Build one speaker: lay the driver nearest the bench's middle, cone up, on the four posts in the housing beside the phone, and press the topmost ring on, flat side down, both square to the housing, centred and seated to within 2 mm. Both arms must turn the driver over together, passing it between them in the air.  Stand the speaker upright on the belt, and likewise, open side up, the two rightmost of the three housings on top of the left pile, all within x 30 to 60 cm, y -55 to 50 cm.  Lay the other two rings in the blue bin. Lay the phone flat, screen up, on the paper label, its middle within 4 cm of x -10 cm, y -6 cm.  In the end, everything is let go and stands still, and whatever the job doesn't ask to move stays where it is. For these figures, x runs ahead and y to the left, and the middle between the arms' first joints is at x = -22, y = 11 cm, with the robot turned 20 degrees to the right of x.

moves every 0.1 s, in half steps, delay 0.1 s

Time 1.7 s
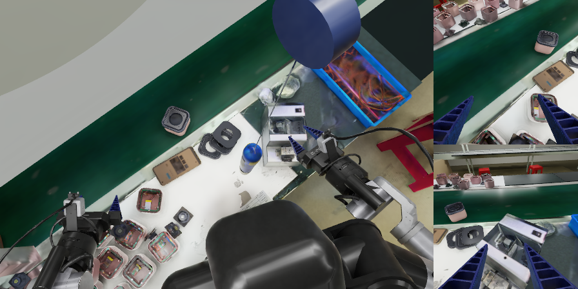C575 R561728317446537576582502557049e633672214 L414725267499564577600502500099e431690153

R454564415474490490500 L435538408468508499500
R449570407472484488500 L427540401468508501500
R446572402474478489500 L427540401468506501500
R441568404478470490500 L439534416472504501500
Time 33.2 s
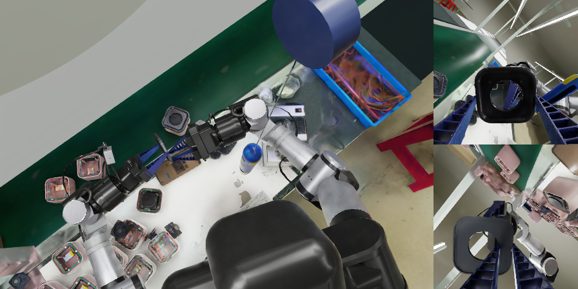C575 R464727299407517466536569436021e571701280 L462720305573493568539422451089e439714202

L502500501500500500460
L502500501500500500460e491496495
Le491496495
hold
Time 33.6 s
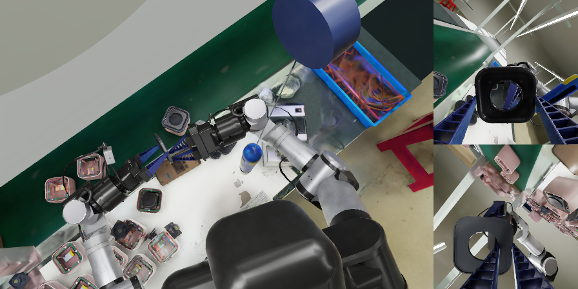C575 R464727299407517466536569436021e571701280 L462720305573493568539422451088e439714202

hold
hold
R500500500500500500514
hold
R500500500500500500514
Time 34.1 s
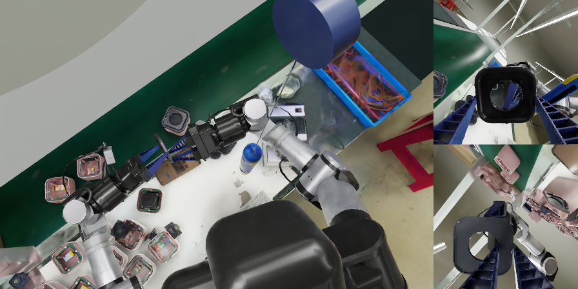C575 R464727299407517467535568436032e571701280 L462721305573494568538422451088e438714202

R500500500500500500505
R509498505
R517498511
R537498522 L489500494
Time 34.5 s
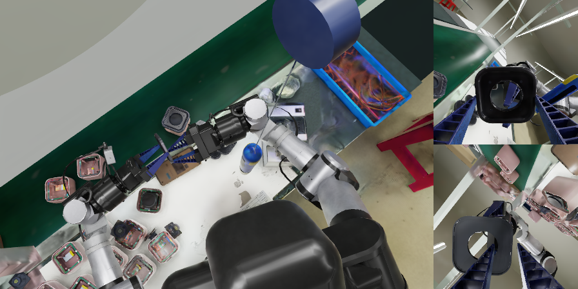C575 R465726300407517466536569437037e573700280 L462720305573493568539422451088e438713202

R551498529503500499500 L483500489
R554510532515498495500 L470500478497500501490
R551520529527496491500 L460500470
R550530531542490485500 L464508465488502515490
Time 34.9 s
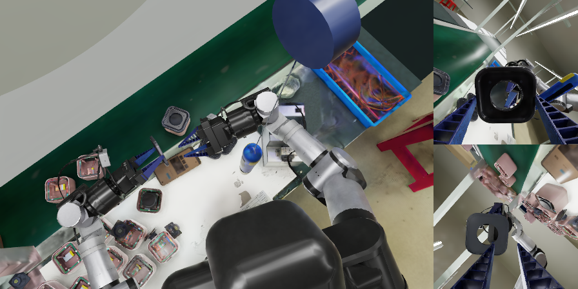C575 R476729306409524467539573444037e577697283 L457720301573494568539422451088e434712199

R550538531555484484500 L472516464478506526490
R550544533563478480500 L479516458470508540490
R552550534566476477500 L484522451465508549490
R549548535568476478500 L488522447464508557490
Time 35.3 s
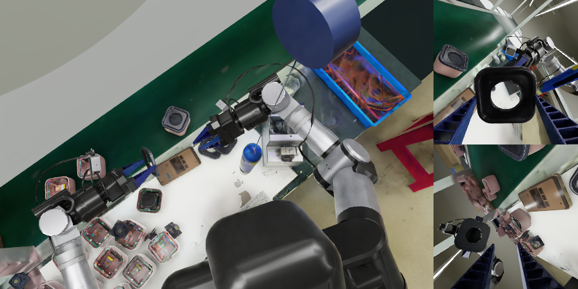C575 R487739313419551471556582487037e583692287 L451724293573529562558426467088e424704192

R548548532566474477500 L490524445461506560490
R548548532566472477500 L493522444462506563490
R549546535566470477500 L491524442464506564490
R551548536562468476500 L491524442466506564490
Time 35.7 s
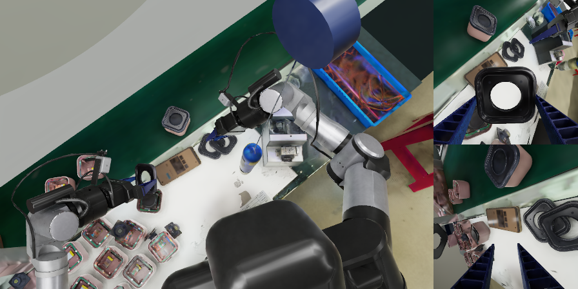C575 R498750321435575488567564538037e589688288 L447731281549575544587452485088e411691190

R551550536560466475500e522498493 L491526443466504564490
R547544534555468477500e520502492 L492524450473504556490
R544538531548470479500 L492524457478504549490
R537532526538476482500 L493530468485502535490
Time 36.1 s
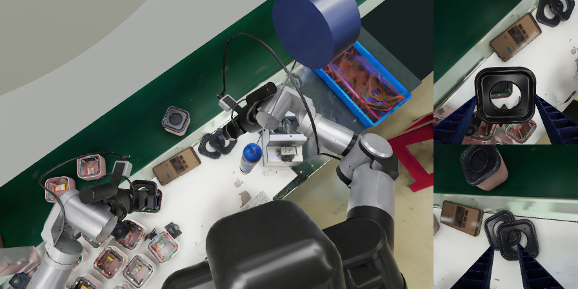C575 R509759329449586509561529574037e594686287 L444737269511596524599490491088e405682199

R529526519528480487500 L499532480492502523490e493480531
R521516512519486490500 L500530489494500511490e488474517
R516510510511494493500 L498522499
R507504505 L497512501
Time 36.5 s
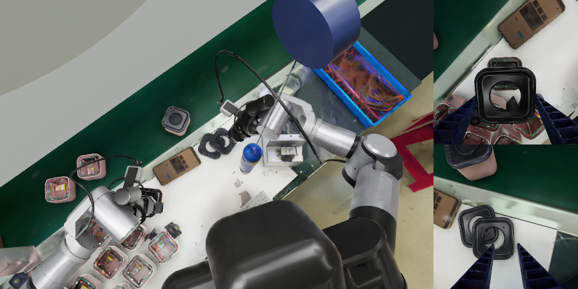C575 R513763332454587517555512583037e596686287 L444743267502598521599500490088e404680204

R504502501 L498504499
hold
hold
R502510501499498497500 L500512506
R500518500498498495500 L499522508
